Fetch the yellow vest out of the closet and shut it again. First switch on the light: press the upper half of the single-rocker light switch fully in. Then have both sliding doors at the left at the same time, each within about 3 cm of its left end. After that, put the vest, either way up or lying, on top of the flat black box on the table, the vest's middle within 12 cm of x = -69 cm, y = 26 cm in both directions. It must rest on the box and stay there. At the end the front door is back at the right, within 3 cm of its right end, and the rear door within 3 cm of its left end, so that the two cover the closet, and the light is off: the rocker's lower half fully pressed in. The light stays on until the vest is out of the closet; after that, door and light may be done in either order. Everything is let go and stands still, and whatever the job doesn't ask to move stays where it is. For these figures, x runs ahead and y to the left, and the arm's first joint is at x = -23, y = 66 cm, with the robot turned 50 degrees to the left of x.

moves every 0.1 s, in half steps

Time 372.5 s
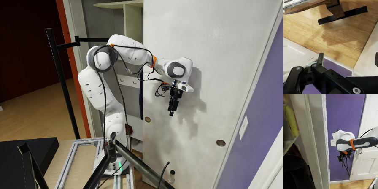C527 R543632438476595479508524597088e451537413

R518506503515508498460
R536514505527514495460
R554520506542522492460
R563524503549524491460
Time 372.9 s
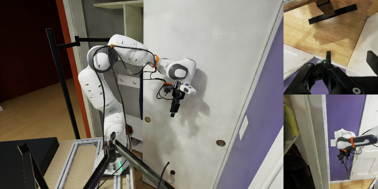C527 R548633439478597492515512598060e452537412

R568524500552526489460
R571522500551526487460
R573520499550528485460
R573518499548528482465
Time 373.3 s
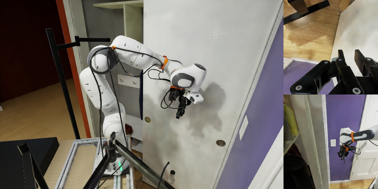C527 R558636439484597519529486595020e455536410

R575516495547530480475
R576514493546532478485
R575512488542532476495
R576512483539534476500
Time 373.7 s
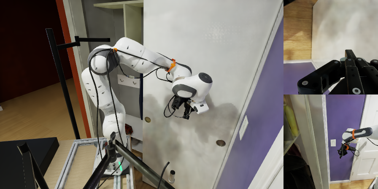C527 R570638438499591542540462583000e458536408

R576510478538536474500
R577510475535536473500
R578506470531538471500
R576506467527540471500
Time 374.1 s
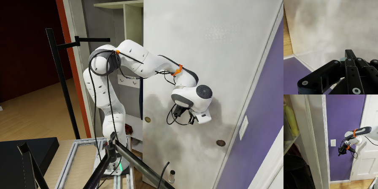C527 R581638435520581556548442566000e461536406

R574502463524542471500
R573500461521544470500
R569498456517546470500
R567496453514546473500
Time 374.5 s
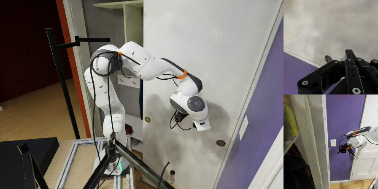C527 R592638429544569557551428547000e463536406

R564494448510548475500
R563490446507548477500
R561488443505550478500
R563484442502550480500
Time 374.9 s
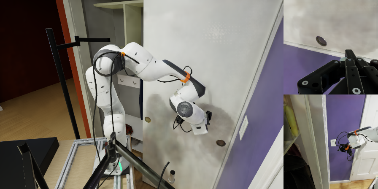C527 R601637421565560547552420530000e465536406

R568482446502546485500
R570482454501540487500
R566484463499534491500
R554492473499524494500
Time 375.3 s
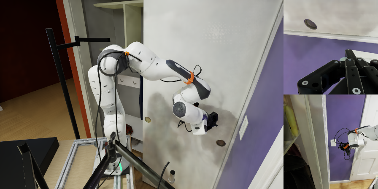C527 R609634415577554534551416517000e469536406

R548496482498518497500
R542496488499514498500
R540496489499512498500
R536494489497512499500
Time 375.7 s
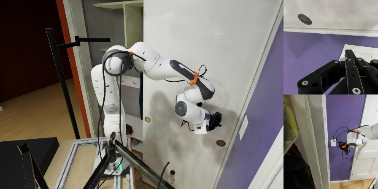C527 R613633414580552530551415514000e473537407

R534496490496510498500
R531496490496510498500
R531496490499510498500
R527496490497510499500
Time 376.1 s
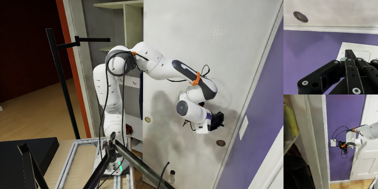C527 R616633413581551528550414512000e475537408

R522496491497508499500
R516498492497506499500
R512498493
R509498492
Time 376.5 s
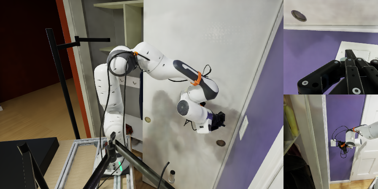C527 R618633413582551526550414511000e477537408

R509498492
R507498493
R506500494
R504500495
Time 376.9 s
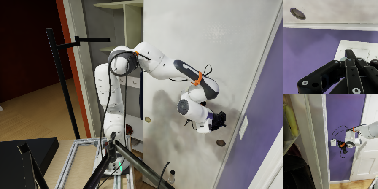C527 R619632413582551525550414511000e477537408

R502500496
hold
hold
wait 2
R527498505
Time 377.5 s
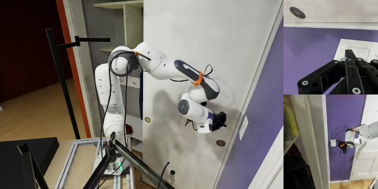C527 R619632412582551524550414511000e479537408

R555496508501500497500
R581496513501498494500
R598500514503500493500
R606504514503498493500
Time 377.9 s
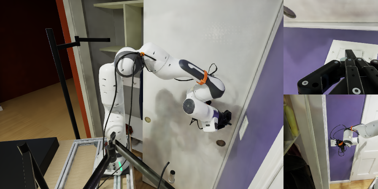C527 R628630414583549525548413511000e485539409

R600506508503498493500
R594506503503498493500
R572504497504498495500
R553502495
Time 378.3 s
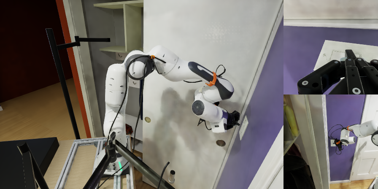C527 R640632414584548524547412511000e494542410

R535498495
R524496497
R519494500
R519494500
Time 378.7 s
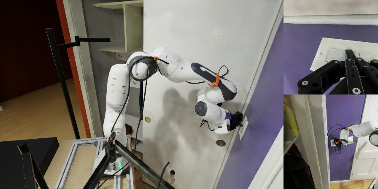C527 R643632412585547524546412511000e497543410

R519496500
R522496498
R524496497
R527496495
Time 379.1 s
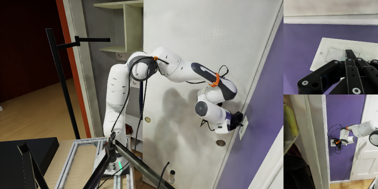C527 R643632413585548524546412510000e497543410

R534496490
R539496487
R512496497501492497500
R485498507499486498500
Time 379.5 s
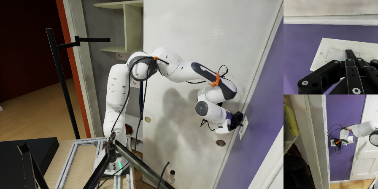C527 R643632413584548524547412511000e497543410

R462514519497480499500
R439530531498472501500
R423540539497470502500
R430556539498470504500
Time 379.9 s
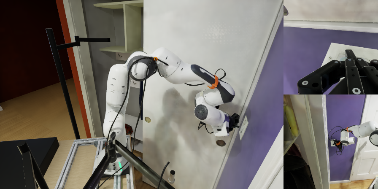C527 R639637415582549530546413517000e497543410

R443568538499470503500
R459578536499470503500
R473590531499470503500
R486598527499470503500
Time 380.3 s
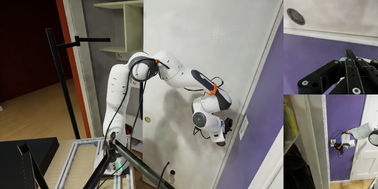C527 R634648419577551539545414523000e499544409

R495604527501470502500
R502604525501472502500
R508602524501474502500
R514600522503474501500
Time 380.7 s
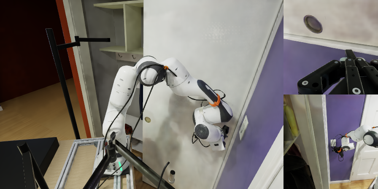C527 R634663422572551547543414528000e508550409

R517598523503474501500
R518598524502474499500
R517598523502474499500
R515598528503476498500
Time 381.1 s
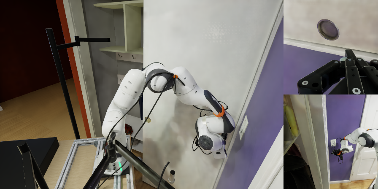C527 R636677425568551553540414531000e518558408

R516598533503476498500
R517596534503478498500
R522580550503480498500
R528562563504482500500
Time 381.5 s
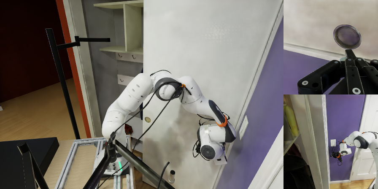C527 R639691429564549559537413533000e527567408

R526536560504486500500
R520516554502488499500
R511504540502492499500
R505498530500494500500
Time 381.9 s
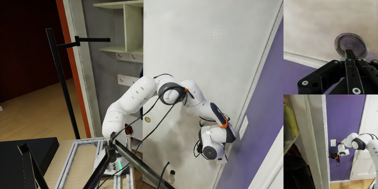C527 R643694436563548561535412533000e531572409

R502498525
R500500523
R486504530
R473506536500494504500
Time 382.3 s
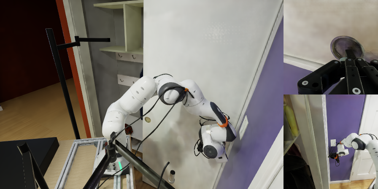C527 R643693438563547562534412532000e531572410

R459506540499494506500
R447506540499494506500
R426502551499492506500
R409496562501488506500
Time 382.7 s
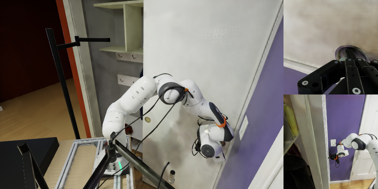C527 R640695440562548562535412533000e530572410

R393490570501484506500
R374488581503480508500
R358488589504476510500
R376488580505478508500
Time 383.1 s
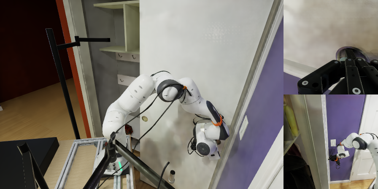C527 R632695445559550564535413535000e528568411

R372488583505478508500
R371486584508476509500
R369486585510474508500
R378486546507476507500
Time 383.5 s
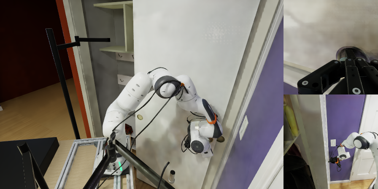C527 R621696451554550567536414535000e525564412

R388486509506480506500
R418486471503484505500
R452482438501490502500
R493476424501496497500
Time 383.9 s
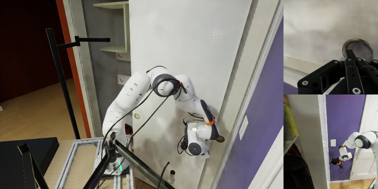C527 R615696447551551569536414537000e523562410

R521474425501498494500
R535474435501498494500
R552478451500498493500
R557486467501498494500
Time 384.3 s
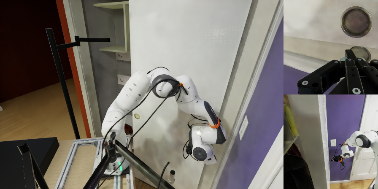C527 R622693435556549566533413537000e523563407

R554496478501496497500
R547504485502496499500
R528508492
R522510498
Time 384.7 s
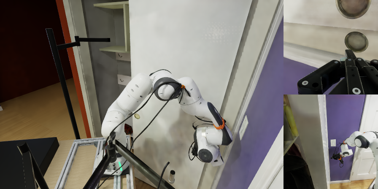C527 R630692432559548565530412537000e526565406

R517508504502496503500
R516506507502496503500
R514506508
R513506509
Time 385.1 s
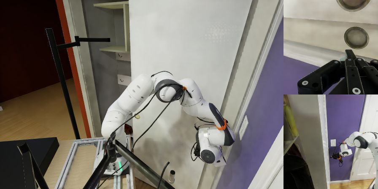C527 R634692432560547565529412537000e527567406

R511506510
R511506510501498506500
R510506512
R505506511
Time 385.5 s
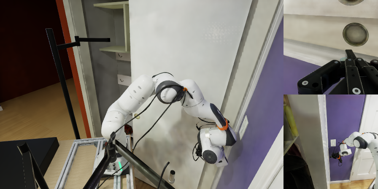C527 R637692432561546565529411536000e528569406

R499508513500496504500
R493508511499496506500
R491508513500496507500
R490506511499496506500
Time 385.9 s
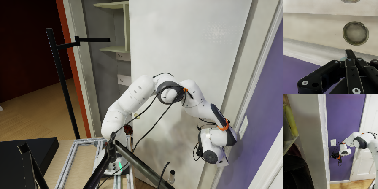C527 R638692432561546565529411536000e529569406

R490506511499496506500
R490506511499496506500
R490506506
R494504501
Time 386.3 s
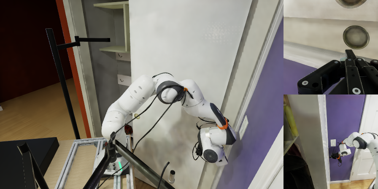C527 R637692434559547566530412537000e529569407

R495502496
R499500494
hold
hold
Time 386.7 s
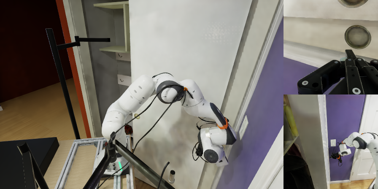C527 R637693433558548565530412537000e529570407

hold
R499498503
R499498503
R499498503
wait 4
R518500524504504500500
R537504548507506500500
R547506556507506500500
R553512566504508500500
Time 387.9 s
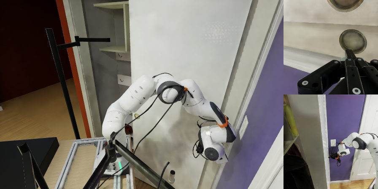C527 R640692439558546567530411535000e530571409

R553518566503510501500
R546516551503510501500
R536514534500510500500
R530512517500510500500
